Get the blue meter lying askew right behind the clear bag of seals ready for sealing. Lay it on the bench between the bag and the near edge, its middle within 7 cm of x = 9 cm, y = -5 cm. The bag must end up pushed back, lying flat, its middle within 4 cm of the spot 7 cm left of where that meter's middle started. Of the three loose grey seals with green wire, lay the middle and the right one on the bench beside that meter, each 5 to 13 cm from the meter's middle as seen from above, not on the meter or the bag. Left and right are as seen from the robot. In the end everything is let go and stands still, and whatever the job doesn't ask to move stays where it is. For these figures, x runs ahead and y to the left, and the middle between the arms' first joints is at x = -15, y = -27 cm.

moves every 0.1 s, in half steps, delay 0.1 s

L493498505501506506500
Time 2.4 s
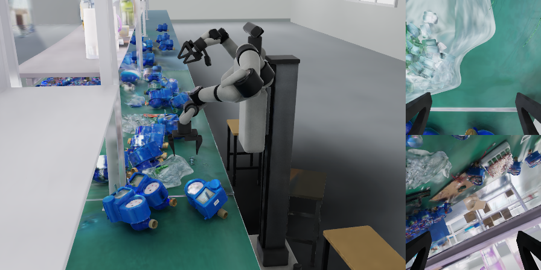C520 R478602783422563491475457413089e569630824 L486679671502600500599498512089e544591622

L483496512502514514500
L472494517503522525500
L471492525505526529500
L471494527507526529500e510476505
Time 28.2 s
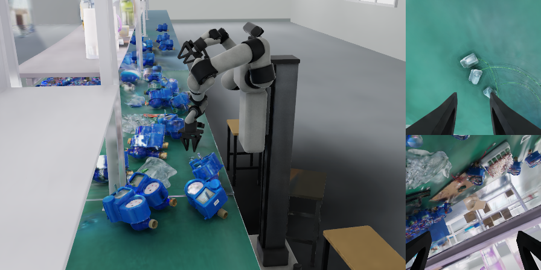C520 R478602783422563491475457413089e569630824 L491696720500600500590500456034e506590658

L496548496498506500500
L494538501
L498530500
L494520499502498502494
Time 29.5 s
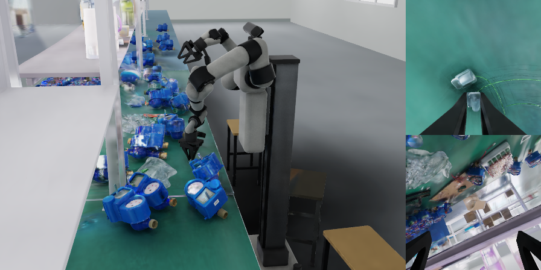C520 R478602783422563491475457413089e569630824 L491706719500600499588500453014e504595660

L493428491
L489418491
L491446493
L496480498
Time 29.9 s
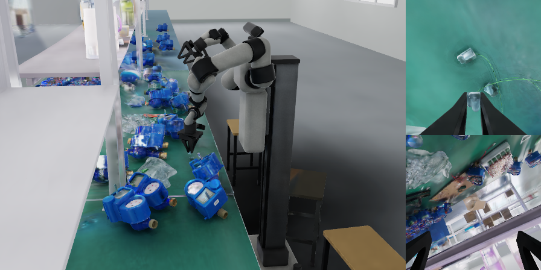C520 R478602783422563491475457413089e569630824 L489695718499600499588501453014e506587658

L504498500
L504498500
L504498500
L504498500
hold
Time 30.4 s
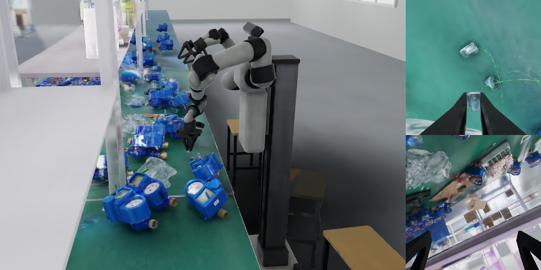C520 R478602783422563491475457413089e569630824 L489693717499600498588501453014e507585658

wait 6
L494498481498490500490
L488496461496480498490
L477496437494470497490
L472496425492464497490
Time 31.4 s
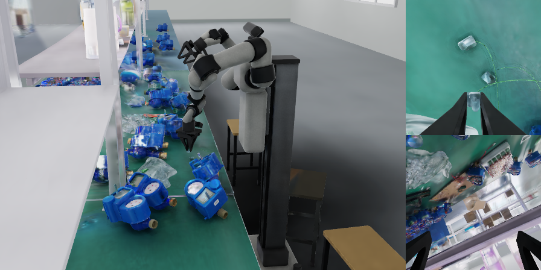C520 R478602783422563491475457413089e569630824 L489693715501600499591499458014e508585656

L480498444494472499490
L478498441492472499490
L477498435492468497490
L474498441494474499490
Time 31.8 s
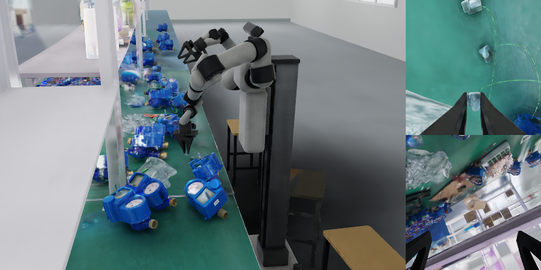C520 R478602783422563491475457413089e569630824 L485691703504600496598495479014e512584650

L479500435492472499490
L481498434492466497490
L482498444492472497490
L482500440492470497490
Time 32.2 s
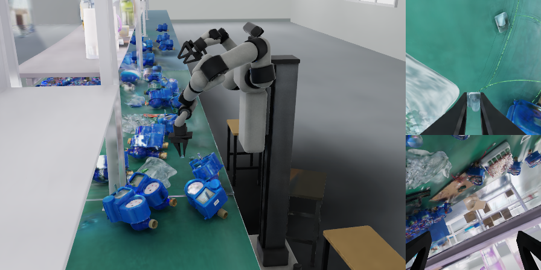C520 R478602783422563491475457413089e569630824 L481690692507600493600493499014e515583646

L487502434492464495490
L483502420490458497490
L485504416488458497490
L490504426490458497490e515522473
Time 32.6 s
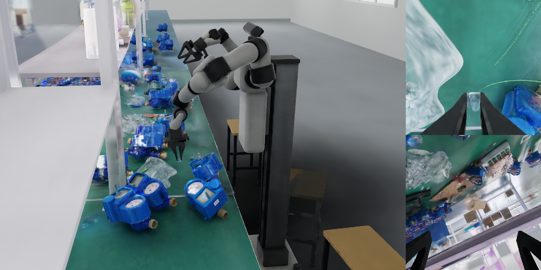C520 R478602783422563491475457413089e569630824 L479690680512599492597490523013e518584642

L492506427490458497490e513526473
L502512426490458495490
L506514426488458495490
L505510432488458497490
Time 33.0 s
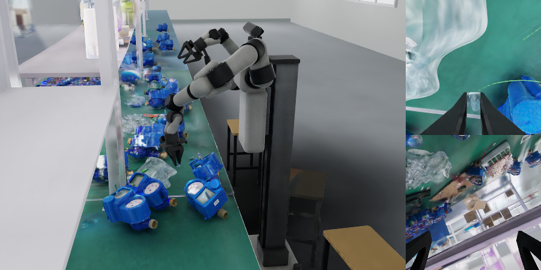C520 R478602783422563491475457413089e569630824 L478690668518598491586489550013e520588638

L507512434490458497490
L511514437490460495490
L513516435489458493490
L512518447489462493490
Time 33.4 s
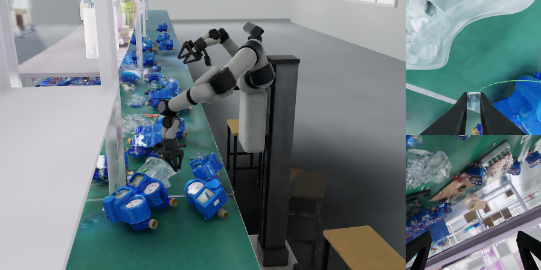C520 R478602783422563491475457413089e569630824 L479692657522597493568490572013e522593635

L513522453490466495490e496516500
L520542462492480495490e498512504
L518556466494494499490
L512552483
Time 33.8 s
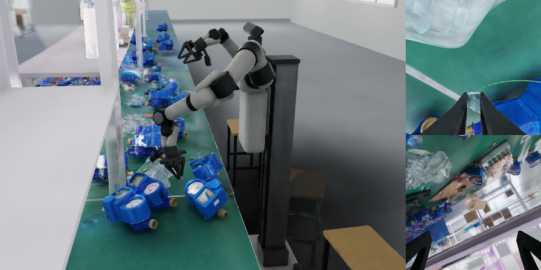C520 R478602783422563491475457413089e569630824 L481697649527596494552491585013e522596634

L517550488
L511534489
L505520492
L503510494496502500514
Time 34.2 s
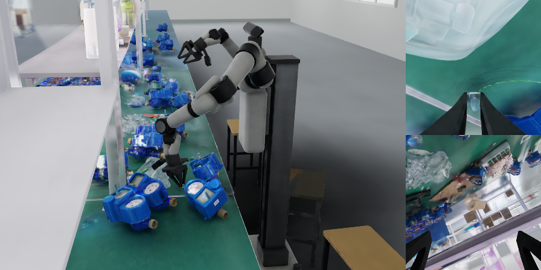C520 R478602783422563491475457413089e569630824 L483704648527596494552490585013e522600634

L501506492496502500509
L501506492496502500508
L501506492
L503504494
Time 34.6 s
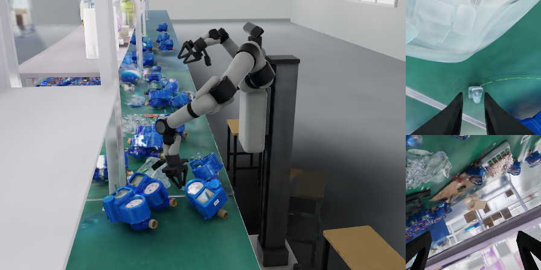C520 R478602783422563491475457413089e569630824 L483704648527596494552491585022e522600634

L502504496
L494476499
L488450501
L479420504
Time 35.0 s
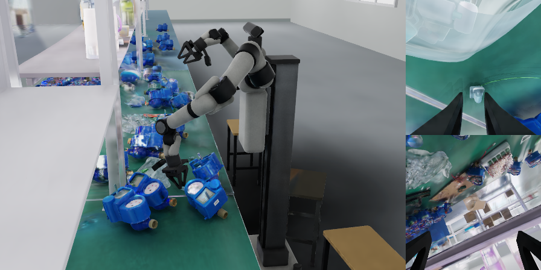C520 R478602783422563491475457413089e569630824 L483703648527596492553492584022e522599634

L473404509e499430512
L484436502e499448510
L488470501
L500496504
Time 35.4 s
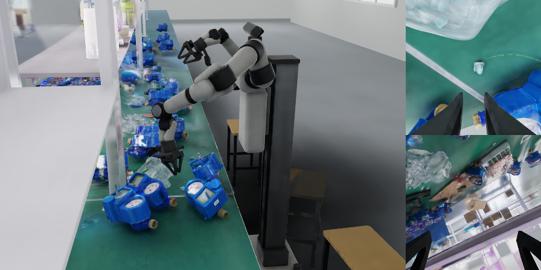C520 R478602783422563491475457413089e569630824 L479689648526596491554493584022e522590636

L504500504
L504500502
L504500502
hold
L500500522504508500500
L497500542506518505500
L495498566505528507500
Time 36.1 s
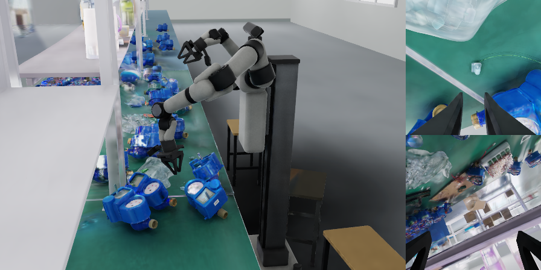C520 R478602783422563491475457413089e569630824 L479690650526596493555491583022e521590636

L488496575507534511500
L482494550503524510500
L489496549503524508500e488486517
L492498559505528511500e486486519
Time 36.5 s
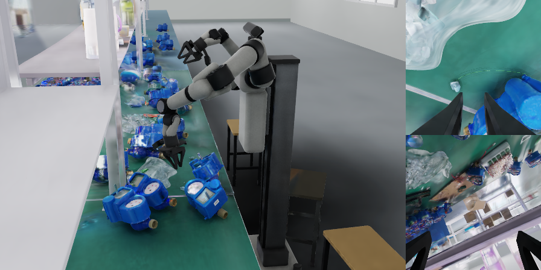C520 R478602783422563491475457413089e569630824 L479690663522597493569490572022e520589638

L488494555505524509500
L490494559505524511517
L497500562503526510517
L505500565503526508511
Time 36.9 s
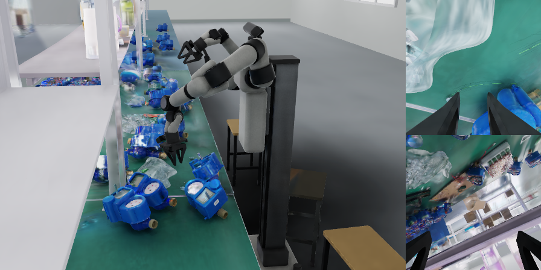C520 R478602783422563491475457413089e569630824 L479690673517598493580491560033e517588641

L504500571505524509500
L507504569505522509500
L512504576505522509500
L518506578505522507500
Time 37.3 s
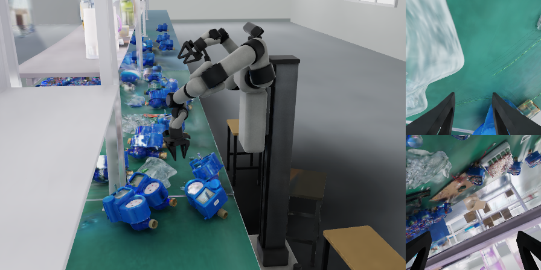C520 R478602783422563491475457413089e569630824 L480690686510599493588494547039e514590644

L524508577506522505500
L522508575506520505500
L524508573504520504500
L526506573504520504500
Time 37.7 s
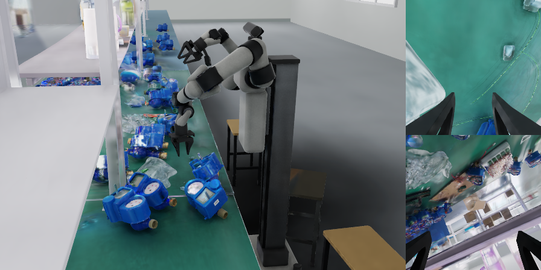C520 R478602783422563491475457413089e569630824 L483692701506600496594496534039e510594648

L526506573504520504500
L525506567504518504500
L520504556504514504500
L517504546502512504500
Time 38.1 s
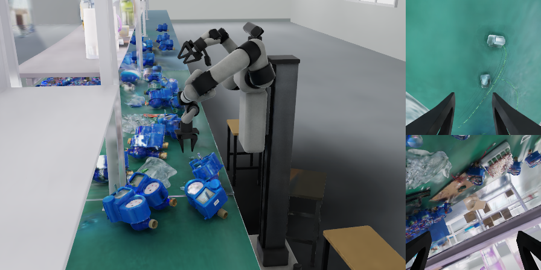C520 R478602783422563491475457413089e569630824 L487693714503600497597498523039e506599654

L513502532502510502500e487498525
L511502527502508502500e489492523
L504500523502506504500
L495498524501506506500
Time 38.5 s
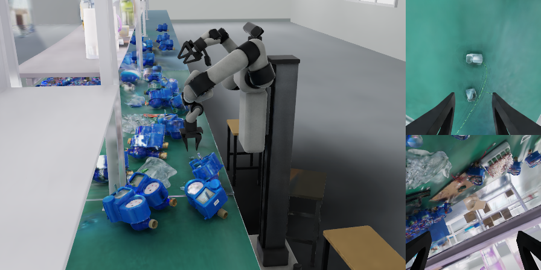C520 R478602783422563491475457413089e569630824 L492694721503600498599497516039e504601659

L500500518
L498500514
L497500510500502502500
L499502508e497488512
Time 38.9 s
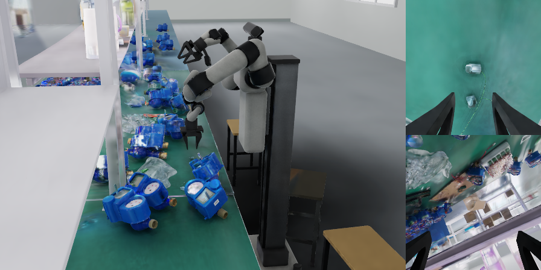C520 R478602783422563491475457413089e569630824 L492694724501600499599499514039e502601661

L499500508502504502500e497488512
L499498510
L497496514
L497498510
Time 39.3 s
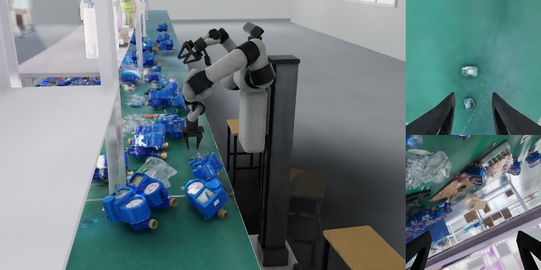C520 R478602783422563491475457413089e569630824 L493694725502600499599498512039e502600662

L493498505
L492498503
L492498501
L494498501
L494498501
L494498501
L496498502
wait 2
L496520502
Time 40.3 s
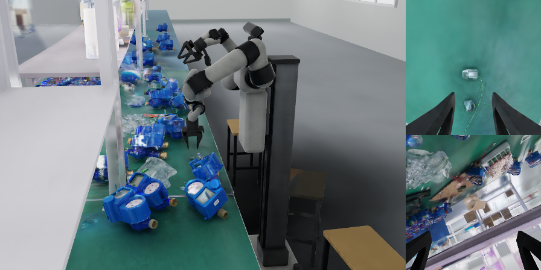C520 R478602783422563491475457413089e569630824 L492694726501600499599499512039e502601663

L494540501500502502500
L496550500
L508550501
L506538505
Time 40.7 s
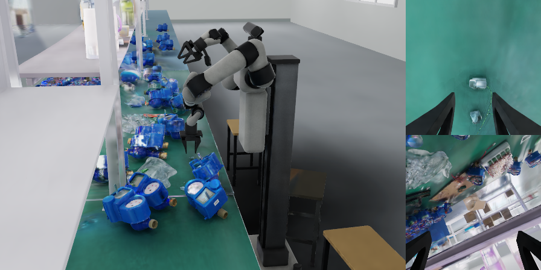C520 R478602783422563491475457413089e569630824 L490701726498600499599502512039e501604665

L508532503
L508520503500502496494
L508514501500500496494
L506506501500500498463e502514498
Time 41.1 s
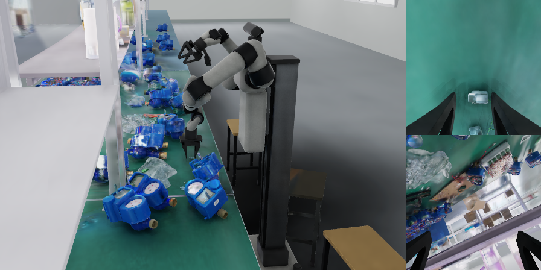C520 R478602783422563491475457413089e569630824 L490706726499600499599501511035e501607666

L506504501500500498467e502514496
L504502498498500498481
L502502496498500498481
L504502498498500498481
